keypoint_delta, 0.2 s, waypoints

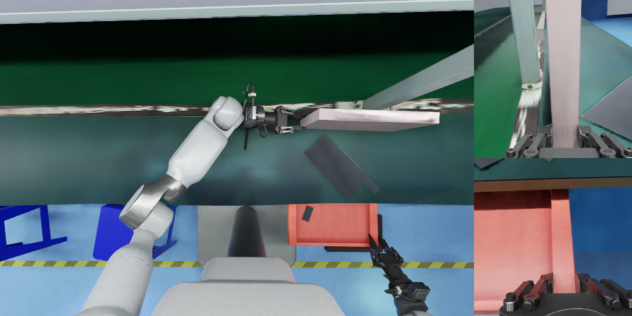R 475 889 -269, 0 82 58, 100 1 0, 28. L 207 805 139, 93 35 -3, -4 4 -100, 30. Camera 849, -4 100 2, 100 4 0

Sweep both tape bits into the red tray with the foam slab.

R505499505528501500473500500 L501504502503497532500499472
